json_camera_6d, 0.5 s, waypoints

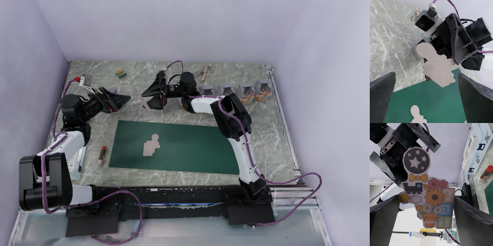R -163 -97 915, -99 7 -14, -9 51 86, 73. L -248 -101 875, 62 -64 46, 64 7 -77, 86. Camera 952, 6 -48 -87
{"right": {"position": [-0.163, -0.097, 0.915], "rotation": [-0.132, -0.858, 0.496, -0.090, 0.509, 0.856], "gripper": 0.073}, "left": {"position": [-0.248, -0.101, 0.875], "rotation": [-0.458, -0.768, -0.448, 0.639, 0.066, -0.767], "gripper": 0.086}}

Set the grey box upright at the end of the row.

{"right": {"position": [-0.132, -0.101, 0.895], "rotation": [-0.145, -0.876, 0.460, -0.115, 0.477, 0.872], "gripper": 0.067}, "left": {"position": [-0.325, -0.131, 0.938], "rotation": [-0.096, -0.956, -0.278, 0.977, -0.038, -0.208], "gripper": 0.087}}
